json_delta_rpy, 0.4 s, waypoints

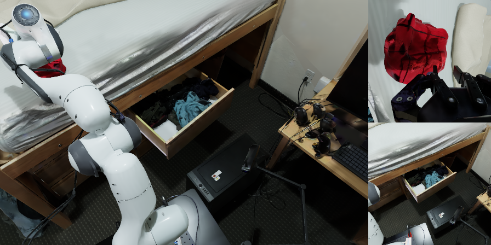R 858 65 150, 68 9 -72, 72 9 69, 40. Camera -222 15 855, 48 -30 -82, -53 -85 0

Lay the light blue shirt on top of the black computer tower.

{"arm": {"position": {"x": -19.5, "y": -3.1, "z": 13.8}, "rotation": {"roll": -0.2, "pitch": 0.6, "yaw": -2.0}, "grip": 0.53}}
